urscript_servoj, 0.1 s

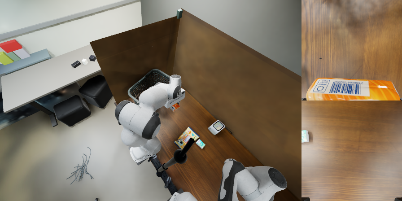R joints 1 -38 0 -158 -1 120 45, 333 -246 348, 1 -1 -100, 2 -100 1, 78. L joints 14 -17 8 -147 -14 118 -18, 367 351 299, -9 -32 -94, 99 3 -10, 64. Camera -80 52 1201, 29 43 -85, 83 -56 0
servoj([0.0187, -0.6637, -0.0036, -2.7603, -0.0132, 2.1016, 0.7859]) # right
rq_move(0) # right
servoj([0.2366, -0.2919, 0.1434, -2.5643, -0.2522, 2.0564, -0.3148]) # left
rq_move(47) # left

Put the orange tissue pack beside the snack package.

servoj([0.1998, -0.3446, 0.0905, -2.6749, -0.2904, 2.1382, -0.3902]) # left
rq_move(85) # left
